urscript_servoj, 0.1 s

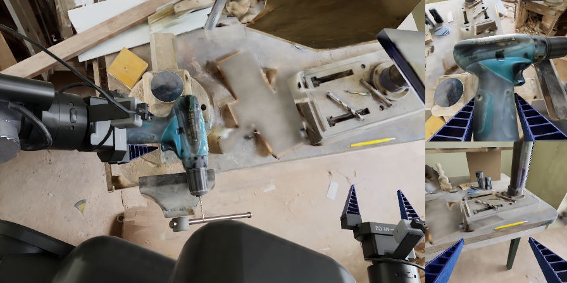R joints 41 -54 -9 -133 -22 3 -65, 347 -327 121, 93 24 -27, 26 -97 2, 103. L joints 8 58 27 -146 96 72 117, 274 159 196, 35 -69 -63, -91 -41 -7, 57. Camera 129 63 859, 25 -2 -97, 34 -93 11
servoj([0.7179, -0.9450, -0.1493, -2.3212, -0.3866, 0.0490, -1.1429]) # right
rq_move(0) # right
servoj([0.1462, 1.0190, 0.4677, -2.5447, 1.6678, 1.2523, 2.0458]) # left
rq_move(115) # left

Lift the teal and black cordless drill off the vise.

servoj([0.1449, 1.0191, 0.4667, -2.5441, 1.6677, 1.2526, 2.0457]) # left
rq_move(217) # left
